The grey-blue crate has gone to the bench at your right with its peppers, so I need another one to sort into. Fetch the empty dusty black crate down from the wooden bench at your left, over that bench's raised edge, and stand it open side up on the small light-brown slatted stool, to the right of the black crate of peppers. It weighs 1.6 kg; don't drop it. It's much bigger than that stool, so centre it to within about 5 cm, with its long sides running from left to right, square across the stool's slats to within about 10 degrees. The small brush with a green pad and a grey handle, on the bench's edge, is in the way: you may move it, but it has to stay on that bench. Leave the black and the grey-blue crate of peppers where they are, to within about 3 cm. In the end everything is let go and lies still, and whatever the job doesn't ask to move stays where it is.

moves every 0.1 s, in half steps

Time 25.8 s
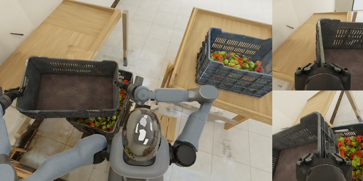C560 R470733398441553561574566515021e604693349 L333710374489560579599516502011e394655242

R499480496498500494490 L495502512497502495490
R503478495498502492490 L497504519496504493490e490488534
R503472495498504494490e486508508 L496502522497504495490e490486538
R502474493497504495490e484518510 L495502520495504495490
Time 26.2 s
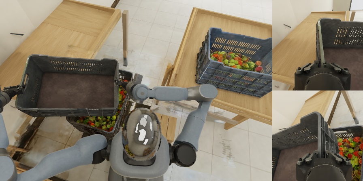C560 R470727398445556562577563512021e602692350 L332710378493562578599512499011e392653247

R500476494497502495490 L497504519496504493490
R500476494497502495490 L495504520496504493490
R500478494497502495490e482508509 L496502516497504495490
R502480493497504495490e480514512 L497500519497504497490
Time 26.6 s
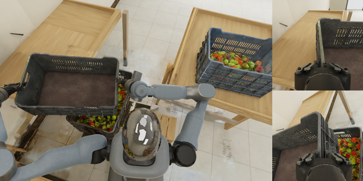C560 R471723397448559562579561509022e599692351 L332710382498564577600509496011e389654252

R502484493497504495490 L500504523495506495490e492488541
R504486493497504495490 L500506525495506495490e493486543
R503484495497504497490 L499502521497504497490
R503484495497504497490 L501502518497504497490
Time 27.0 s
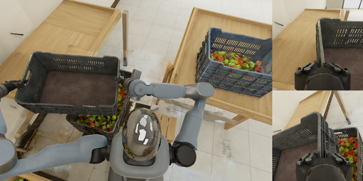C560 R472719396452561563581559504022e596690353 L332710387503566575599506491011e387652260

R502486493 L500504516497504497490
R503488495499502496490e489498505 L500504515497504497490
R503490495497502497490e487498506 L499504513497502497490e500490531
R501494498 L498502509e505486526
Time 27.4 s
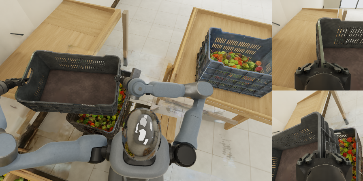C560 R472716395455563563582558501022e594689353 L332711390506567574599504489012e386652266

R501496496499500496490 L500502506498502499490
R500496494499502496490 L500502508
R501494496 L500502508497502497490
R503496497497500497490 L502504508
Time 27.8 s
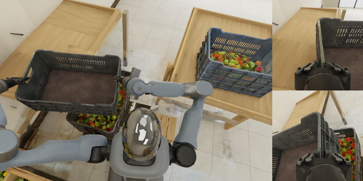C560 R473714395456564563582557499022e593687353 L332711392508568573599503487012e386652269

R503494497 L500502508498502499490
R501496496499502496490 L500502508e504492522
R501496496 L500504506498502499490e504490524
R501496496 L499504504
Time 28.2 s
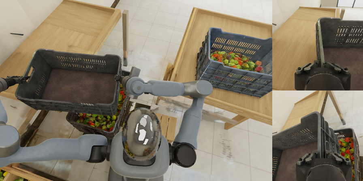C560 R473713395458565564583556498022e592685353 L333711394509568573599502485012e386651272

R501496498497500497490 L500502506497502497490
R501494498 L500502508
R501494498499502496490 L500502506
R503496495 L500502508498502499490
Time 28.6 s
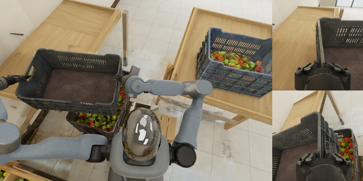C560 R473712394459566563583555496022e591684353 L333711395511569572599501484012e385651274

R501498496 L500504506e502496522
hold
hold
hold
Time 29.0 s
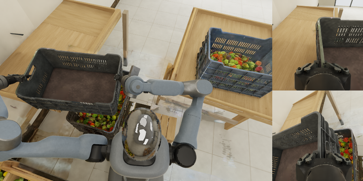C560 R474711394460566564584555496022e591683353 L333711397512569571599500483012e386651277

hold
R531500500499502498490 L531496508499502498490
R563498502499506498490 L563492520
R592498504501510498490 L596488532499508498490
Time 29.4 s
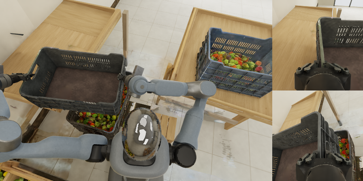C560 R481710394462566565584554494022e597684351 L341710399513569571598500482012e388648276

R604502503501510498490 L607488537499510498490
R610504501501510496490 L614492538499510498490
R610508501501510496490e586502444 L615494535499510498490
R611512503501510496490e586504435 L615498533499508496490e529466509
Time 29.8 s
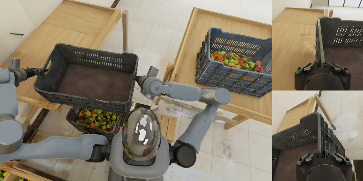C560 R503710395467566568584553489021e614685341 L363708407518569570597498476011e392643275

R613510505503512495490 L617500535499508496490e533464514
R611514503503510497490 L616508531498508499490
R611516503503510497490 L615512529498506499490
R611518503503510495490 L615514527497506497490
